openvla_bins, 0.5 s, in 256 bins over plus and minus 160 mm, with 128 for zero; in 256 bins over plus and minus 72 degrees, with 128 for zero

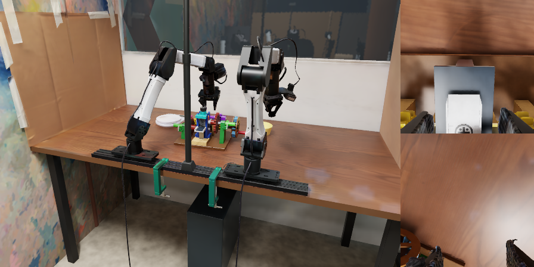R 300 -93 1263, 9 83 56, 10 55 -83, 39. L 51 -132 1530, 8 81 59, 96 10 -27, 48. Camera 575, 0 -93 -36

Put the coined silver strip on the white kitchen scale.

128 128 128 128 128 128 109 127 145 134 128 128 129 130
